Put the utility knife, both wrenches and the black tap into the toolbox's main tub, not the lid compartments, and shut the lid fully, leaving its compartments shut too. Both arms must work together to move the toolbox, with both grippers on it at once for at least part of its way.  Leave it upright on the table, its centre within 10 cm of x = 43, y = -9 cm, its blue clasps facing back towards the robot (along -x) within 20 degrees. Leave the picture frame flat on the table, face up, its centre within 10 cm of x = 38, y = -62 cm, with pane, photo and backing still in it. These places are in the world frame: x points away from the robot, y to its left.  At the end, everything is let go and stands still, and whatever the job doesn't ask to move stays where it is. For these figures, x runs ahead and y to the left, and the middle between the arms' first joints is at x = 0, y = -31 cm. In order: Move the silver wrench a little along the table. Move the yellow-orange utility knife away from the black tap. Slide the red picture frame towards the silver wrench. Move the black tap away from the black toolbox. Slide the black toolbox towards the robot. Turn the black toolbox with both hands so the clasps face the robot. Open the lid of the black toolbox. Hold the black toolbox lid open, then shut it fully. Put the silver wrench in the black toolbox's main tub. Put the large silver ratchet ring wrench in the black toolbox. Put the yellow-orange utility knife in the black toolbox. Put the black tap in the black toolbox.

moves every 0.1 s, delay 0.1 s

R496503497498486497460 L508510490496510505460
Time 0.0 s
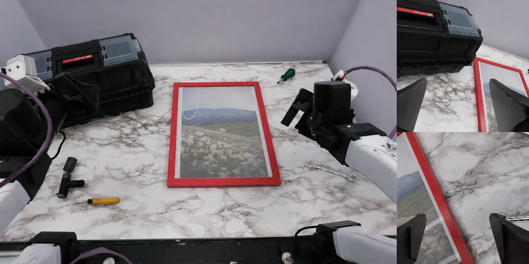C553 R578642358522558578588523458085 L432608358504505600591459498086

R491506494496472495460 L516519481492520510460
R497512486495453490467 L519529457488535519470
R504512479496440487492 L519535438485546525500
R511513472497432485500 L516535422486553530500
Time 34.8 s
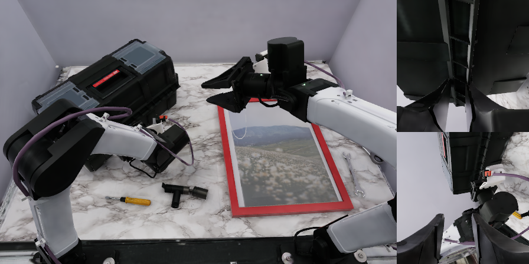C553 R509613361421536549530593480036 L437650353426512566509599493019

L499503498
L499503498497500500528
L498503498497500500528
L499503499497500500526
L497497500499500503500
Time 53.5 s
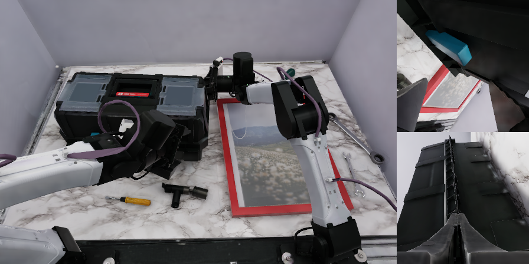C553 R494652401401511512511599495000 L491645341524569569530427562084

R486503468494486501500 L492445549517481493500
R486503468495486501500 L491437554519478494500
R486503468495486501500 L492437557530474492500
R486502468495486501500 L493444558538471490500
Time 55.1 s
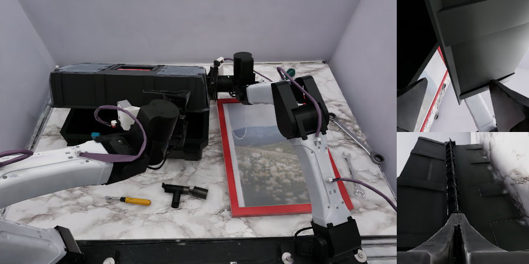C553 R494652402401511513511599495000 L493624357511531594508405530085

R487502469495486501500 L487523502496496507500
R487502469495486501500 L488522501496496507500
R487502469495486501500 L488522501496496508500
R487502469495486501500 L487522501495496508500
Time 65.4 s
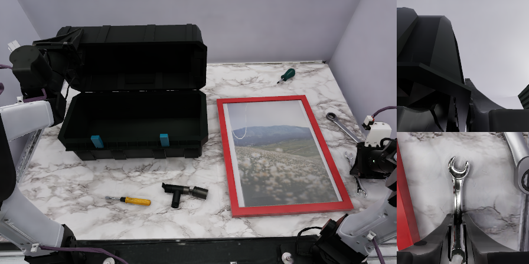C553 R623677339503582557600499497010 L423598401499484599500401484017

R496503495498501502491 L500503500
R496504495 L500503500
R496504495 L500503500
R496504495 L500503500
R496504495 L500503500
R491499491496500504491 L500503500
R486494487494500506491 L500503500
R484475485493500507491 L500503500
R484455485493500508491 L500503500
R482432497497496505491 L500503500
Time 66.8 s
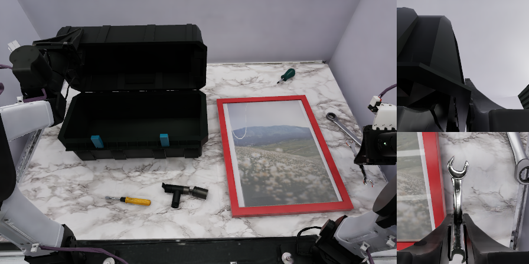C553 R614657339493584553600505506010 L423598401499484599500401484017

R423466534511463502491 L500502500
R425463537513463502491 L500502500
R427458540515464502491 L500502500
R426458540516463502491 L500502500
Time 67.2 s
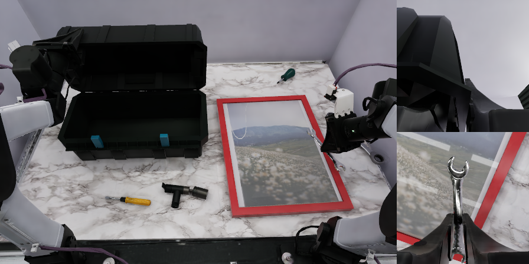C553 R586651348466581548588509548010 L423598401499484599500401484017

R424462538514462503491 L500502500
R423467532512462503491 L500502500
R423467529512463503491 L500502500
R423467522512467499491 L500502500
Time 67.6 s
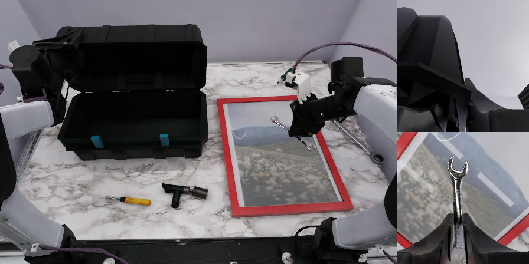C553 R562646357447577536563507578010 L423598401499484599500401484017

R422466517513470496491 L500502500
R420466508513472494491 L500502500
R422467503513473492491 L500502500
R425469506514477491491 L500502500
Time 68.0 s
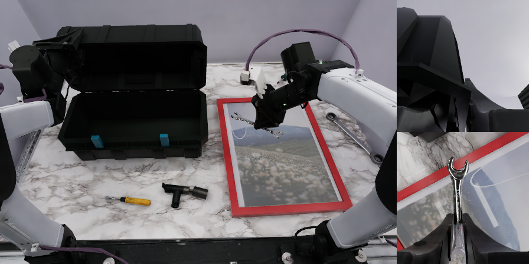C553 R535641358439576521533500594010 L423598401499484599500401484017

R425471510515481490491 L500502500
R426474518518491490491 L500502500
R425476524520499491491 L500502500
R424478528522504492491 L500502500
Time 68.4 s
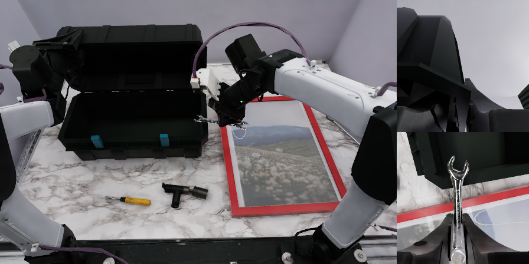C553 R510640357444581516511488599010 L423598401499484599500401484017

R420476533523506495491 L500502500
R425484538521506499491 L500502500
R431492539519505503491 L500502500
R448508540514504506491 L500502500
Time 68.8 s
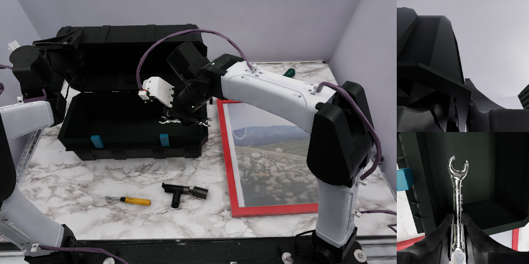C553 R486644361450583524506475597010 L423598401499484599500401484017

R459517541512504507491 L500502500
R471522539509503508491 L500502500
R476521539507503509491 L500502500
R482518538506503510491 L500502500
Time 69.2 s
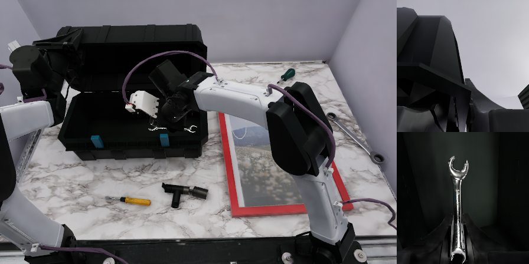C553 R479662367452584525506475597010 L423598401499484599500401484017

R486518536505503510491 L500502500
R489512533505503509491 L500502500
R489508528505502509491 L500502500
R489501520505501507491 L500502500
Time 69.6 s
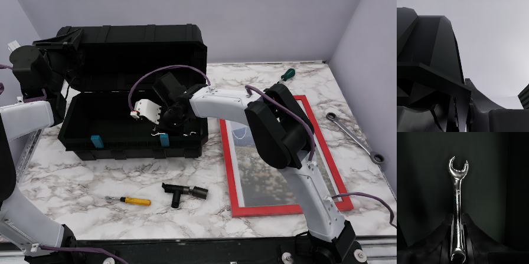C553 R479674373451584524509478597010 L423598401499484599500401484017

R490500515505501506491 L500502500
R492499512504501504491 L500502500
R494499510503501504491 L500502500
R496500508502501503491 L500502500
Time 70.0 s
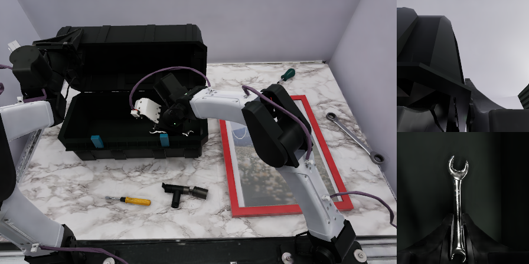C553 R477674375449582526510475596010 L423598401499484599500401484017

R497500507 L500502500
R497500507 L500502500
R497500507 L500502500
R497500506 L500502500
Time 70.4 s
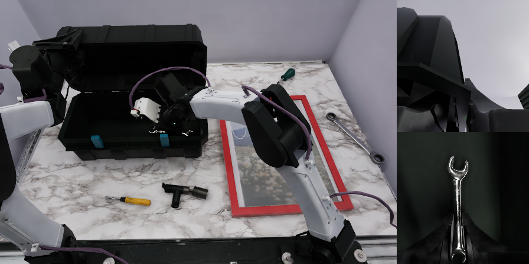C553 R477674375448581527510475596010 L423598401499484599500401484017

R499500505 L500502500
R499500504 L500502500
R500500502 L500502500
L500502500
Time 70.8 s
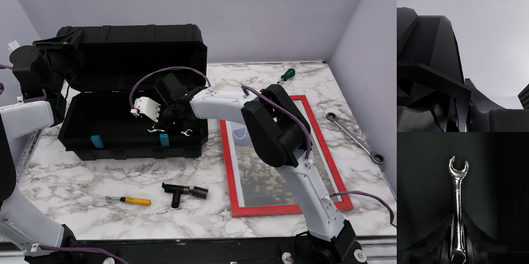C553 R476674376447580528511474596010 L423598401499484599500401484017

L500502500
L500502500
R501500501500501499533 L500502500
R501500501500501499533 L500502500
R501500501500500499529 L500502500
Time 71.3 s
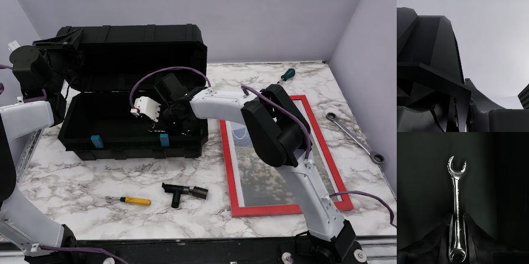C553 R476673379446578530513472595040 L423598401499484599500401484017

R502504493497499498500 L500502500
R502504493497499497500 L500502500
R502504493497499497500 L500502500
R503504493497499497500 L500502500
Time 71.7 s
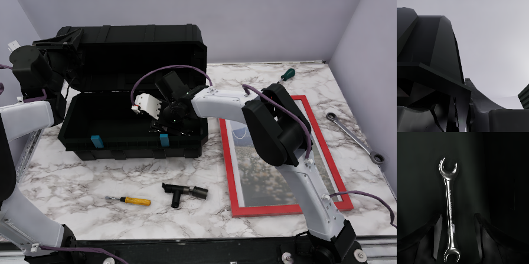C553 R476673379446578530513472595042 L423598401499484599500401484017

R503504494498499498500 L500502500
R503504494498499498500 L500502500
R504498494498500497500 L500502500
R506492493497500496500 L500502500
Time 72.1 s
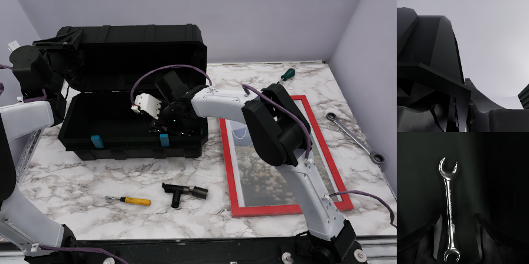C553 R476673379446579530513473595042 L423598401499484599500401484017

R507474488499500495500 L500502500
R507455484503501496500 L500502500
R506432477505500497500 L500502500
R504409470507499499500 L500502500
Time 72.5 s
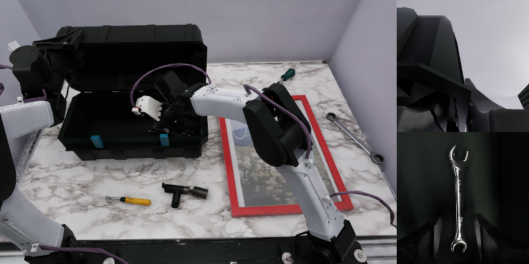C553 R480673373454586523510479597042 L423598401499484599500401484017

R511391473507499506500 L500502500
R520382478506499511500 L500502500
R537392482503501516500 L500502500
R549412477497501517500 L499502500
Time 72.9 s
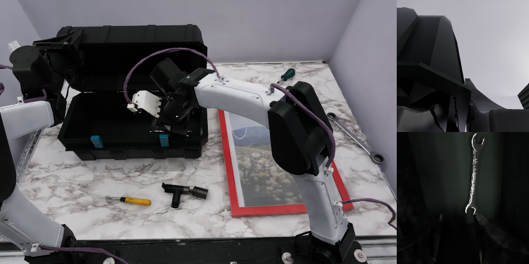C553 R485649362453586521507480598042 L423598401499484599500401484017

R564441477493503517500 L500502500
R569460478490503517500 L500502500
R570472479490504517500 L499502500
R569474481492503517500 L499502500
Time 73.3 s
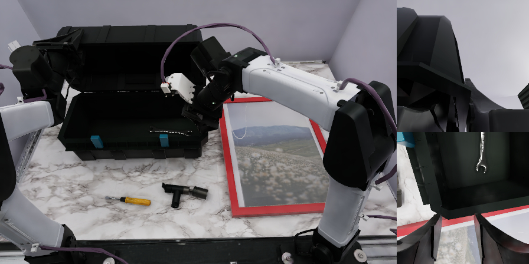C553 R510642355448585511517498599042 L423598401499484599500401484017

R569476492500508513500 L500502500
R571477501505513509500
R572481510510518504500 L500502500
R573484518513521501500 L500502500
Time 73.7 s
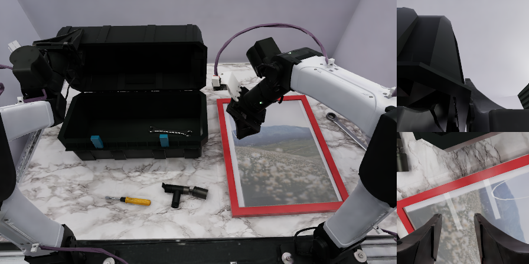C553 R536641352447584511534509594042 L423598401499484599500401484017

R575487522514523499500 L500502500
R577489525515523496500 L500502500
R580489528516524494500 L500502500
R582489530517524492500 L500502500
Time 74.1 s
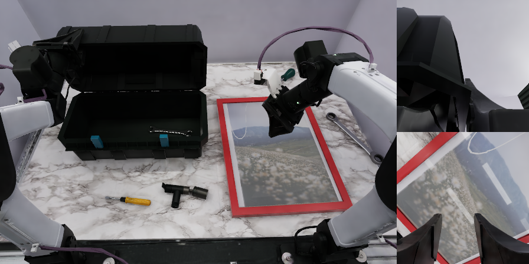C553 R557643355452585522556509583042 L423598401499484599500401484017

R584489532517525491500 L499502500
R585489533517525489500 L500502500
R587491533516525488500
R589494533514526487500
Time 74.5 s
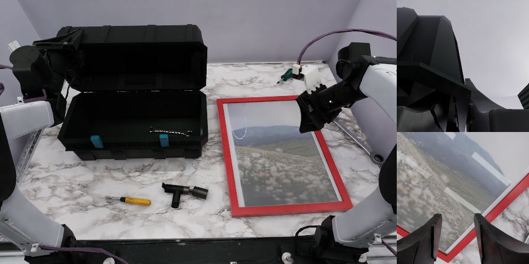C553 R584645360468587538579503561042 L423598401499484599500401484017

R592494534513527487500 L500502500
R595490536514528486500 L500502500
R598484541517529484500
R600482543518530483500 L500502500
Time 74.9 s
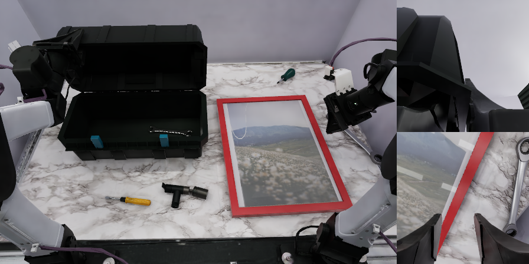C553 R609652363485589542593498538042 L423598401499484599500401484017

R588492541518526483500
R578501539517522484500
R556513532516513486500 L499502500
R541520527514507488500
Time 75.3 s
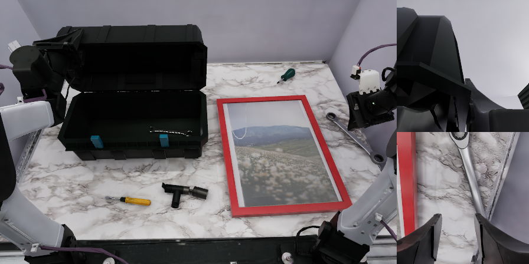C553 R628660369501589546598491517042 L423598401499484599500401484017

R527518518512504490500 L500502500
R519513513509503492500
R518497514510502492500 L500502500
R520486517511502491500
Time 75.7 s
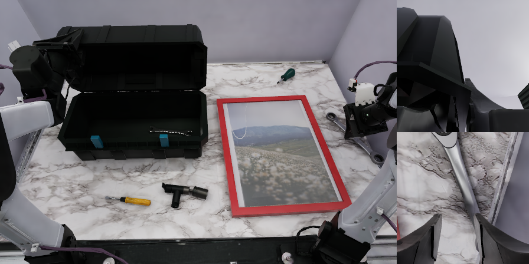C553 R629671368501589545598491516042 L423598401499484599500401484017

R520480518512502490500 L500502500
R519480517511502491500 L500502500
R518481515510502491500
R518481515510502491500 L499502500
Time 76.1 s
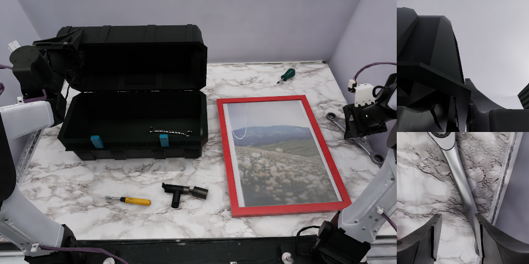C553 R630671369502589546598490515042 L423598401499484599500401484017

R517482514510502492500
R514482512509502493500 L500502500
R510483510507501495500 L500502500
R506485508506500496500
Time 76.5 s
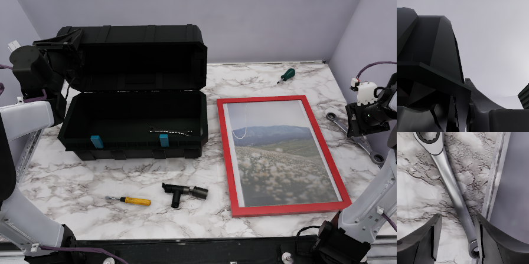C553 R633670371507586550598485513042 L423598401499484599500401484017

R503488506504500497500
R501493504 L500502500
hold
R498503499 L500502500
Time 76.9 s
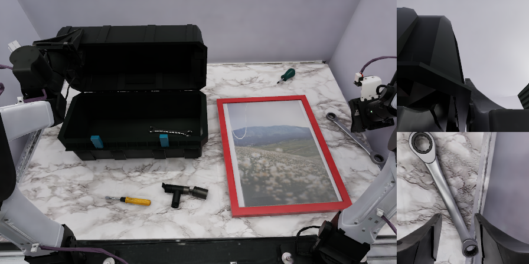C553 R635666373509583554597481512042 L423598401499484599500401484017

R498503499
R498503499 L499502500
R498503499 L500502500
R498503499
R498503499
R499503499
R499503499 L500502500
R499503499
R499502499
R499502499 L499502500
R500502499
R499508501500500501500 L500502500
R499514503501499501500
R498523503501498502500 L500502500
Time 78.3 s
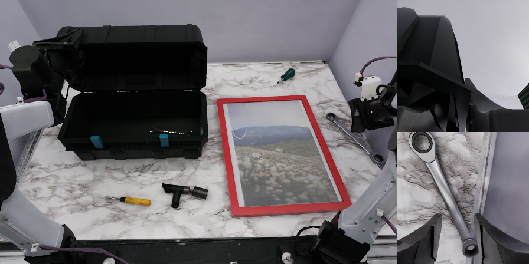C553 R634667373509584554598482512042 L423598401499484599500401484017

R497531502501498503500
R496532500500498503500
R495526501500498503500 L500502500
R498514504
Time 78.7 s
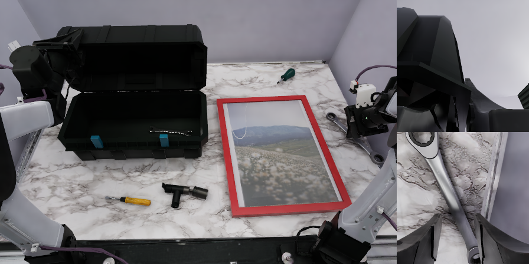C553 R633674371507585551598484512042 L423598401499484599500401484017

R499507506503498501500
R499504506503498500500
R498504505503498501500
R498505504502498501500 L500502500
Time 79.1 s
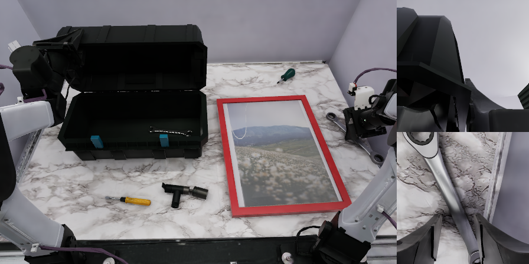C553 R633676372507585552598484512042 L423598401499484599500401484017

R498505504502498501500 L500502500
R498505503
R498504502
R498504500 L500502500
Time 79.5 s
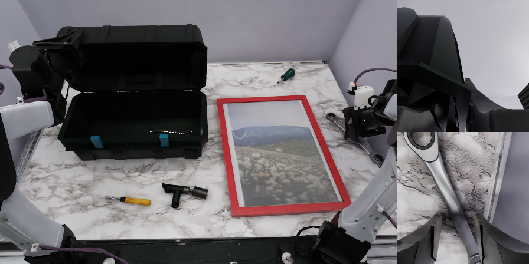C553 R633676373507584554598484513042 L423598401499484599500401484017

R498504499
R498504498
R499504497
R499504497 L499502500
R499504497499500501460 L500502500
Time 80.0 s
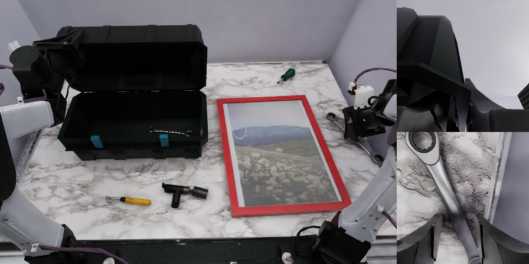C553 R633676373506584555598484513042 L423598401499484599500401484017

R499504497499500501460 L500502500
R500503497498500500473
R499503495498501501484
R499503495497501501485
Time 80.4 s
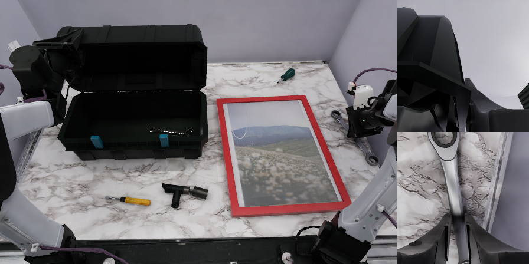C553 R633676374506583555598484514017 L423598401499484599500401484017

R499503495497501501485 L500502500
R499503495 L500502500
R499504495
R499504495
R499504495 L500502500
R499504495
R499504495
R497500492496502502490 L500502500
R494496489495502503490
R489480488494502503490
R484464488494503503490
R476449490496503502490
R473435498 L499502500
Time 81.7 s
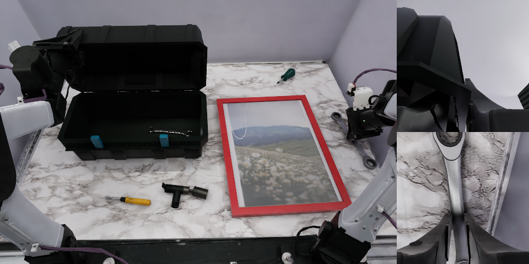C553 R629676368502588547599491514015 L423598401499484599500401484017

R480431512507500495490 L499502500
R490430523513499492490 L499502500
R503440526514500491490
R509449524514501491490
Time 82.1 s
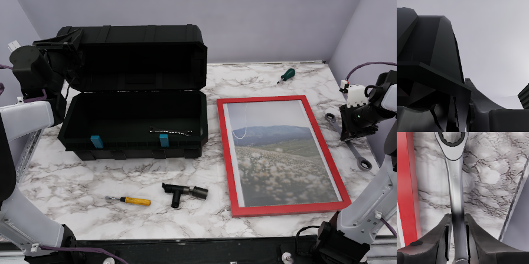C553 R621668366499590543599493515015 L423598401499484599500401484017

R510455523513501492490
R510456523513501492490
R509456523513501492490
R510456524514500492490
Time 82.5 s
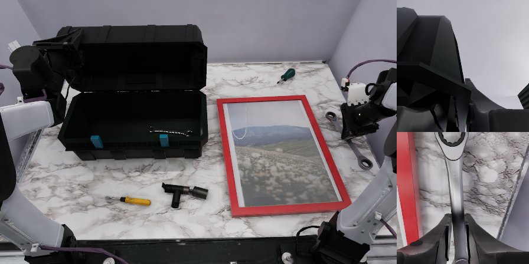C553 R621668366500590543599493514015 L423598401499484599500401484017

R509458523513500492490
R507466518511500494490 L500502500
R505480512507500496490
R503495506503500498490
